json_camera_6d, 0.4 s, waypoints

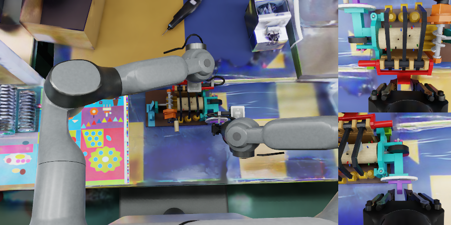R 181 53 1086, -8 -2 100, 100 -2 8, 23. L 68 -129 1093, -1 4 100, -100 4 -1, 30. Camera 1135, 0 -26 -96
{"right": {"position": [0.181, 0.053, 1.086], "rotation": [-0.014, -1.000, -0.025, 0.997, -0.016, 0.079], "gripper": 0.023}, "left": {"position": [0.068, -0.129, 1.093], "rotation": [0.040, 0.999, -0.036, -0.999, 0.040, -0.010], "gripper": 0.030}}

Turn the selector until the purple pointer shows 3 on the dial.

{"right": {"position": [0.180, 0.054, 1.099], "rotation": [-0.016, -1.000, -0.025, 0.997, -0.018, 0.078], "gripper": 0.024}, "left": {"position": [0.068, -0.129, 1.093], "rotation": [0.039, 0.999, -0.035, -0.999, 0.038, -0.011], "gripper": 0.000}}
